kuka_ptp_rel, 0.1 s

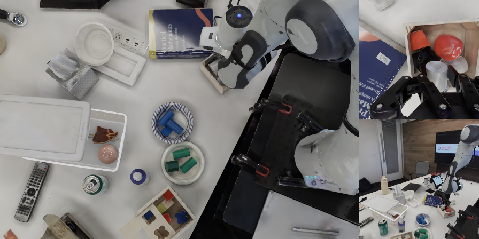R joints -32 35 1 -143 -8 179 -81, 386 -212 84, 2 -1 -100, -83 55 -2, 41. Camera 355 257 1264, 7 -19 -98, -93 -38 0

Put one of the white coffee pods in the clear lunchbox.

PTP_REL {A1 0.39, A2 -2.69, A3 0.62, A4 -0.78, A5 0.66, A6 -1.89, A7 0.86}
GRIP(1.3)
